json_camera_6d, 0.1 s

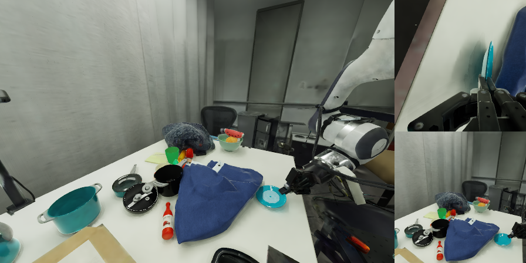R 323 225 474, -81 57 13, -58 -76 -29, 4. Camera 410, -1 -94 -33
{"arm": {"position": [0.323, 0.225, 0.474], "rotation": [0.069, 0.313, -0.947, -0.584, -0.757, -0.293], "gripper": 0.004}}

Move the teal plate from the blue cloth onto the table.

{"arm": {"position": [0.322, 0.216, 0.471], "rotation": [0.068, 0.328, -0.942, -0.565, -0.766, -0.307], "gripper": 0.000}}
